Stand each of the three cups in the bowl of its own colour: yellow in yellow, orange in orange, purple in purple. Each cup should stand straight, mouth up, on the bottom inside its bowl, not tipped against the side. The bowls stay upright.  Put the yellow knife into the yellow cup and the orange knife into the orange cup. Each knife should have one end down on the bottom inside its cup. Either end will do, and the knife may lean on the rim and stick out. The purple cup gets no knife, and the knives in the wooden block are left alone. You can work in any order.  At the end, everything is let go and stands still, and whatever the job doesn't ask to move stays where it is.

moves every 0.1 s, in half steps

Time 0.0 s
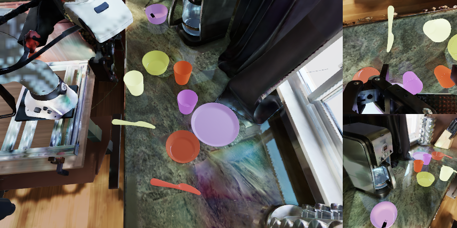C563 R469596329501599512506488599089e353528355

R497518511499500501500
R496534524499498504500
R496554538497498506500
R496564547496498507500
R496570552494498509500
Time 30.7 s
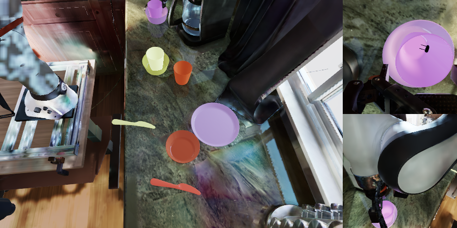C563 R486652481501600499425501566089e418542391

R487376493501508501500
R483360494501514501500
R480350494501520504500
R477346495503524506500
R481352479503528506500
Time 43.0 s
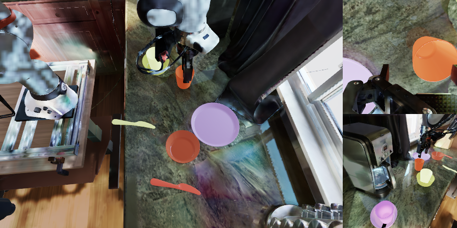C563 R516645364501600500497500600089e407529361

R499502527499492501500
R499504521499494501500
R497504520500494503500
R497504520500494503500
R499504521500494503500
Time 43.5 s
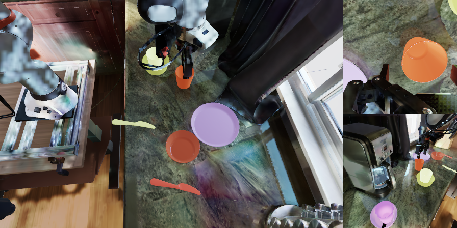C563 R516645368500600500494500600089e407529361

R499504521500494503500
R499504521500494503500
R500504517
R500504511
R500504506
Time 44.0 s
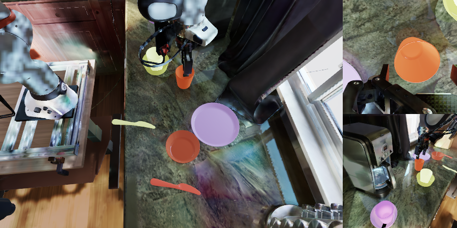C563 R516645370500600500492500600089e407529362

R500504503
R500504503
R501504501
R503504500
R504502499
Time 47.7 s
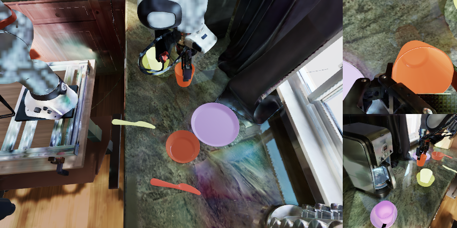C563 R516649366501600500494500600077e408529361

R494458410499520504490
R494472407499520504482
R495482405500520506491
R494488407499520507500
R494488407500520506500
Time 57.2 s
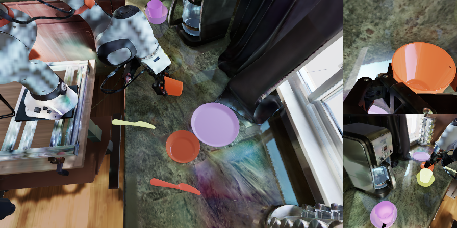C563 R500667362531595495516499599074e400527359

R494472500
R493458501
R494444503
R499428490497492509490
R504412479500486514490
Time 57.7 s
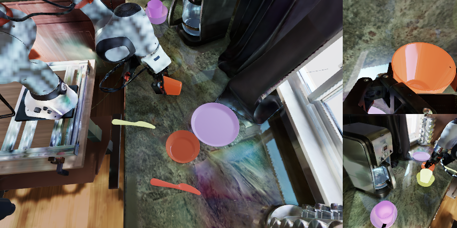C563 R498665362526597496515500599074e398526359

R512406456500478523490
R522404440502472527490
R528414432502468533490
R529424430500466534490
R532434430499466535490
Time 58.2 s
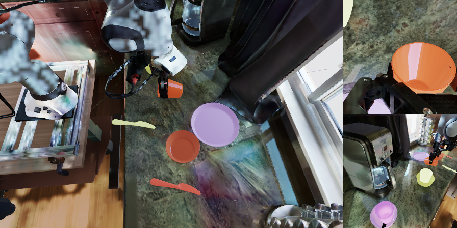C563 R498655351505600500496501600074e395526357

R536444432497468537490
R538450430495468537490
R539454426492468537490
R539454421489468537490
R538454413483468537490
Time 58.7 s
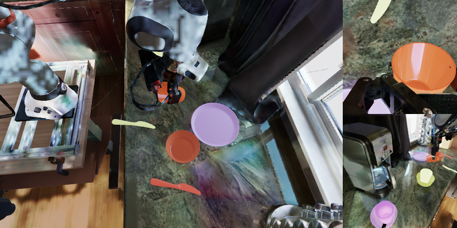C563 R499650342481598498474497596074e406529357

R538452408480468537490
R536450406478468537490
R538446405475468537490
R538444405473468536490
R538442405471468533490
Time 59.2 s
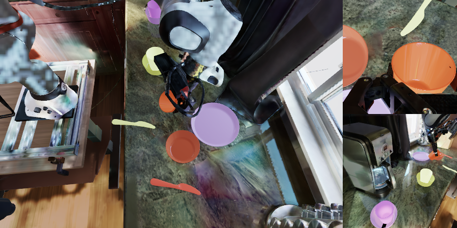C563 R501647330460590483453496588074e420535357

R538442405469468531490
R536438406466468531490
R536436406465468530490
R538434408463468529490
R536432406462468527490
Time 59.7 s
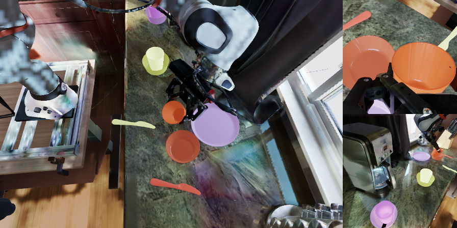C563 R504644316448576461435495576074e431543359

R536432404461468526490
R537432402459468524490
R536440404461470520490
R535446411462474516490
R531450421465478513490
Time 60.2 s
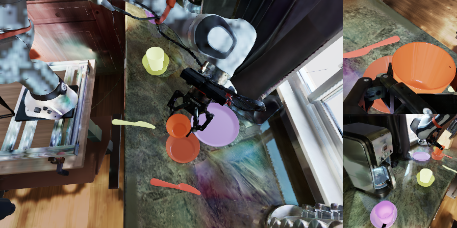C563 R507642304447560440422495562074e436548360

R529450442472486506490
R528458455476488502490
R528462463479490499490
R528466466477490497490
R528468469479490496490
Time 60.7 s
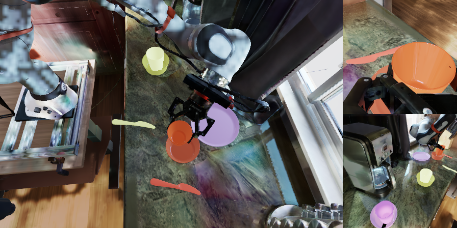C563 R507644298448550430418493556074e439551362

R528470469479490496490
R527470470480490494490
R525470469480490494490
R524468470480490492490
R524462473482492490490
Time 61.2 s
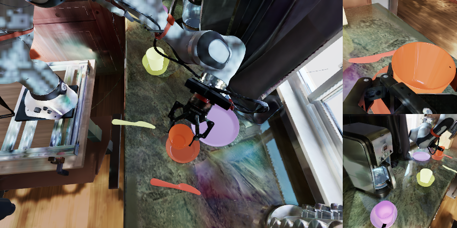C563 R508647296450545426415492552074e441553362

R522458477486494489490
R522454480486496486490
R521452479486498486490
R521452479486498486490
R521452479486498486490
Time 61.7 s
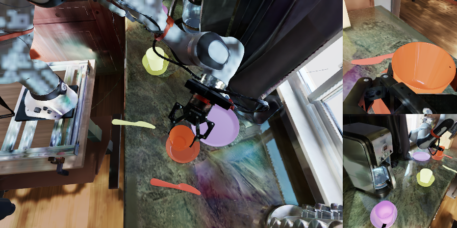C563 R509646295451543424414494551074e441554363

R518458484489498489490
R513468493494500492490
R507480499
R503492500
R500498500
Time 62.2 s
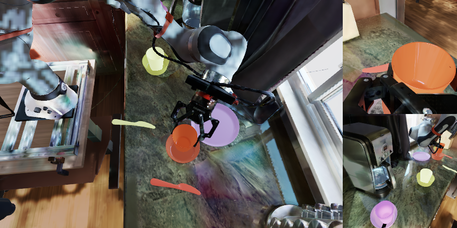C563 R511641294454543422414501551074e440552363

R497504500
R497504500
R497504500
R497504500
R497504500
R497504500
R497504500
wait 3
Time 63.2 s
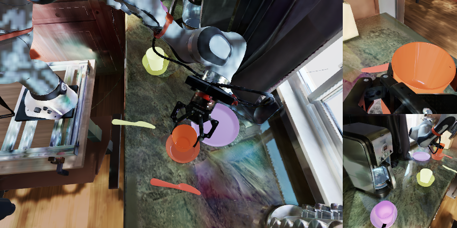C563 R511642294454543422414500551074e441553363

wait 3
R500522500
R500546500
R500568500
R503582500
R506578500
R507566501
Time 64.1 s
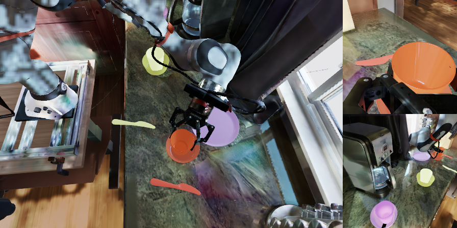C563 R510652293453540422414499551074e444557363

R510548501
R510534501504500496490
R513522501506500494490
R513516501506500494490
R513512501506500494490
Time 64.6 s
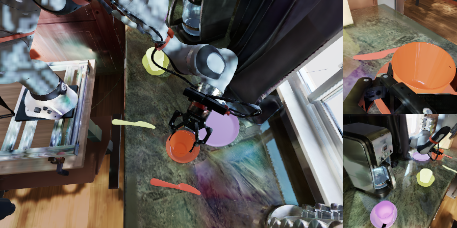C563 R509656293453540421414499551074e445559364

R513512501506500494490
R513512501506500494515
R509510503504502496515
R504508501503502497515
R501508504503502497510
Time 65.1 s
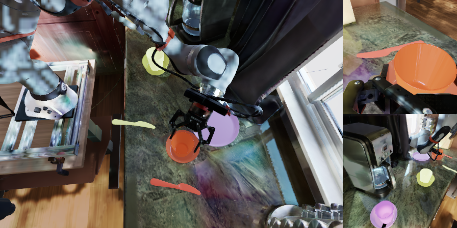C563 R511656293454542422414500550088e445559363

R499508504
R499506504
R497502503
R499500501
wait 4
R506476508
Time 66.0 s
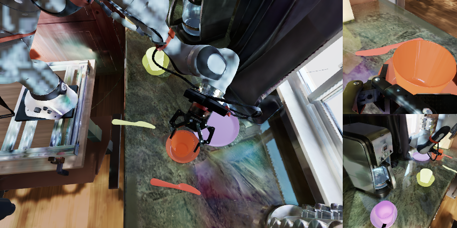C563 R511657294454543422414500551089e445559363

R510454518
R507432516
R497416511
R482420496510508499500
R470430482520516494500
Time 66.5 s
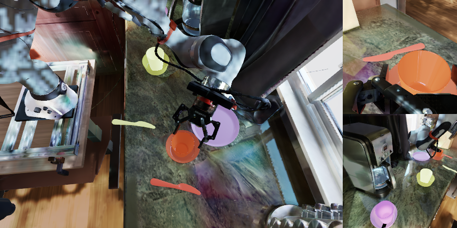C563 R513649295454546424415503553089e443556362

R462448471528526488500
R459462462534530483500
R462478462535532479500
R466488466535530476500
R470496471532528473460
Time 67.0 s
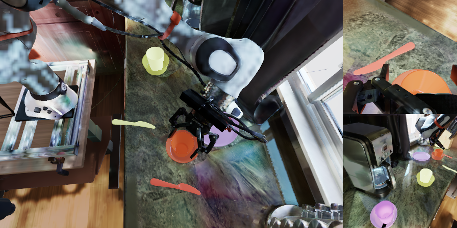C563 R508645288448566446429502570088e438550354

R473500473531528471460
R474504478529528470460
R473506479528528469470
R469506480527528467479
R466506480525528466488
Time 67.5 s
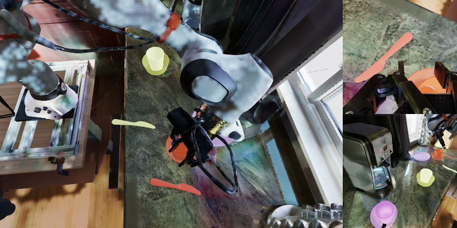C563 R506647282455584470446501584048e433546346

R463506483524528464500
R463506486522528463500
R462506488520530460500
R463508489518530462500
R462508490517530460500
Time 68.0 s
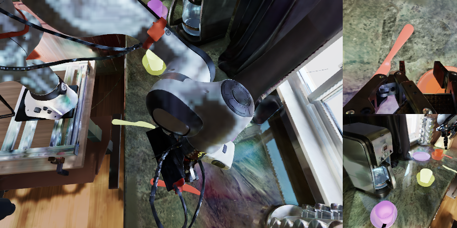C563 R504650276473596489465501594046e425541341

R460510492514530460500
R460512492512530459500
R459512493510532459500
R459514493508530458500
R459514496507530459500
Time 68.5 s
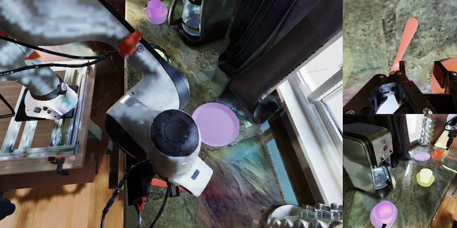C563 R502653272497600499485501599046e417536339

R459518496504528459500
R459520496503528458500
R460522497500526460500
R462522502498522465500
R466518509497516472500
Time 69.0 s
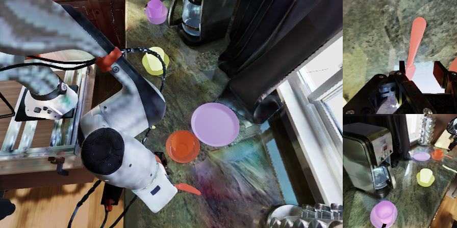C563 R498658266526597497510500600046e411533339

R472516514497510477500
R477512517496508482500
R480512514497506483500
R480512514496506484500
R480512511496506484500
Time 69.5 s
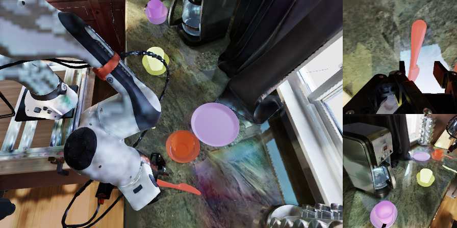C563 R497661266538592494520499598046e411533339

R479510510494502489500
R480506511494498494500
R482504510496494499500
R485502510496494501500
R485500510496494501500
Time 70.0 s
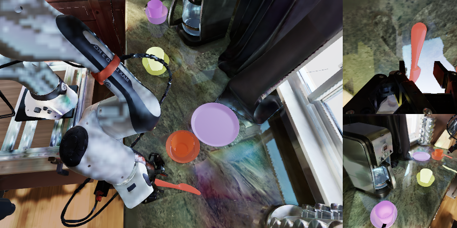C563 R497662266541591492523499597046e410533339

R485500510496494501500
R486500511497494500500
R489496509
R493494504
R497494503
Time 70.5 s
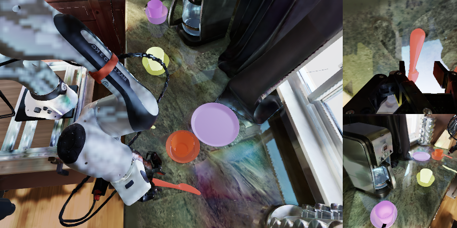C563 R495663267541591491520500598046e410533339

R499496501
hold
hold
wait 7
R504520499
R506534497
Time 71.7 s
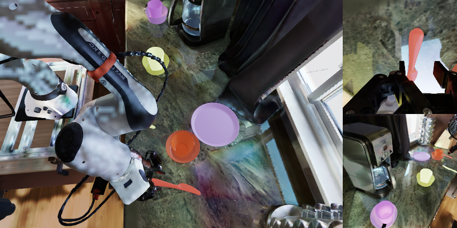C563 R495662268542590492520500598046e409532339

R506542494
R507544490
R510540487
R513534484
R513528484
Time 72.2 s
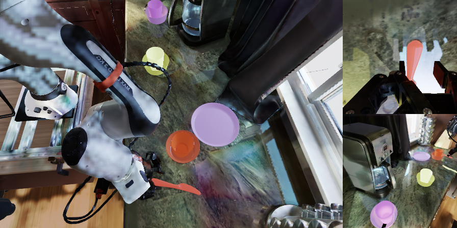C563 R494669269542591493519499598046e412534337

R513524484
R511524483
R510522484
R510516484
R511512486
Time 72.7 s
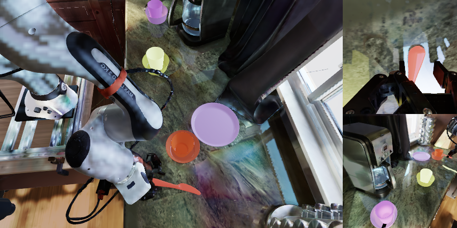C563 R494672269542591493519499598046e414536336

R510508487
R510506487
R510506487496500501460
R508504486496500501460
R507504490499500501460
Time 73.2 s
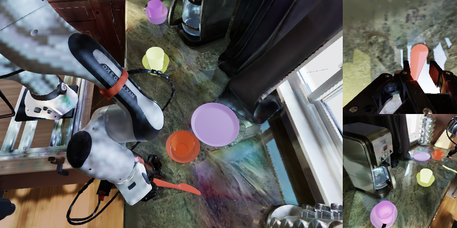C563 R495672268542590492520500598030e415536335

R506504494499500501470
R501506499500500503479
R499504501500500503486
R499504501500500503486
R497504503500500503486
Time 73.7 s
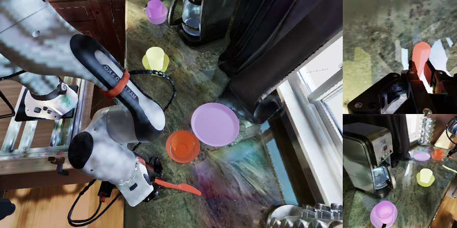C563 R496671267542590491519500598019e415537335

R496504501
R496504501
R496504501
R496504501
R496504501
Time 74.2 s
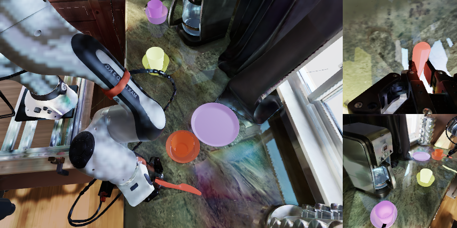C563 R496671267541591491520501598019e415537335

R496504501
R496504501
R496504501
R496504501
R496504501
R496504501
R496498501
R496490501
R496478501
R496464501
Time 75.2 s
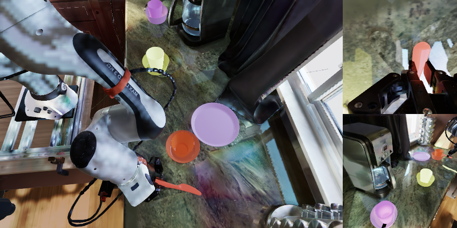C563 R496671267540591491520501598019e416537336

R497442506
R499418510
R502400521506506503490
R500406528507508504490
R500400537509516511490
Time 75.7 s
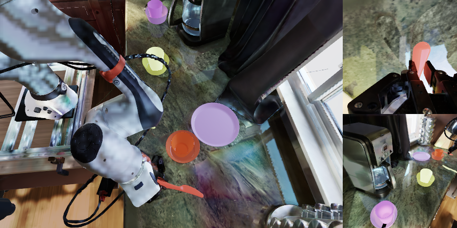C563 R497663266535593489523503597019e412534339

R496420535509514508490
R496418541511522517490
R495412545516528524490
R499406550519534530490
R506398548519538532490
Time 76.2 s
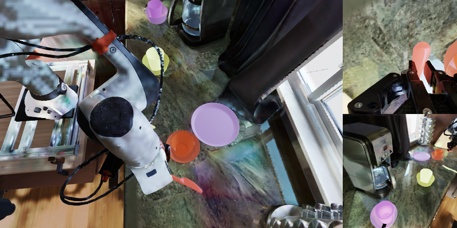C563 R498653273518598491537502593019e407531344

R509400545519538532490
R512406542520538534490
R510412541521538532490
R513418538524538532490
R517424537526538534490
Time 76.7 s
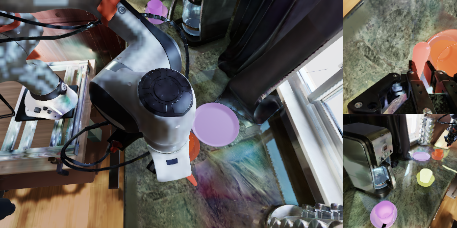C563 R499641282497600501556501583019e408531345

R520428537527538532490
R529430542530538529490
R534428548536538527490
R534426551538538524490
R536422549540536522490
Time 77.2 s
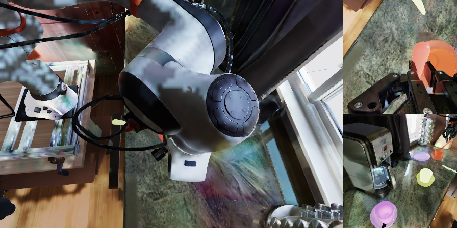C563 R500630291477595521576504564019e419537342

R536420549541536521490
R537416551541536518490
R539412555544536515490
R539410558545536514490
R534426551538530510490
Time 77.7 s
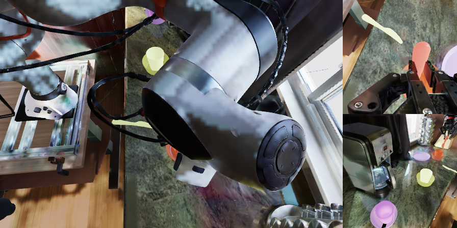C563 R504621300472584547590505544019e428545336

R529444539530520504490
R524458532525514500490
R521462532524512498490
R520460534523510497490
R519458532523510497490
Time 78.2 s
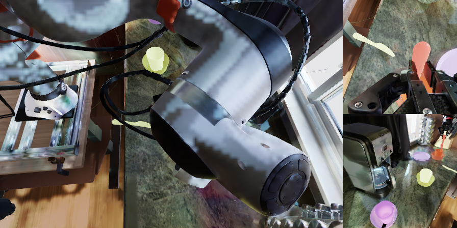C563 R507620304474577558593506535019e432549333

R514456528520508494490
R511454523517506494490
R510454518516502493490
R509452517514500491490
R510454515514500491490
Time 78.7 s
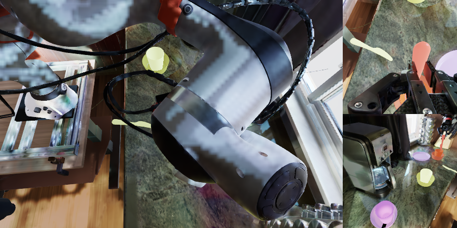C563 R508620306474575561594506533019e432550332

R510454515513500490490
R507460510510500493490
R503474506506500494490
R500486506
R500494506
